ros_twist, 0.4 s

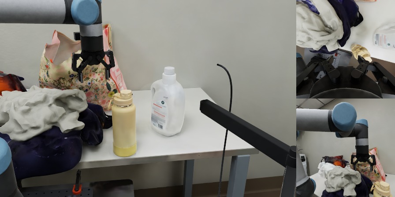R 346 -226 309, 1 0 -100, 40 -92 0, 85. Camera -603 -396 611, 93 -2 -37, -2 -100 0

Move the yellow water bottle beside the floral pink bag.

twist: {linear: {x: 0.015, y: -0.160, z: -0.005}, angular: {x: -0.02, y: 0.01, z: 0.79}}
gripper: {position: 0.085}
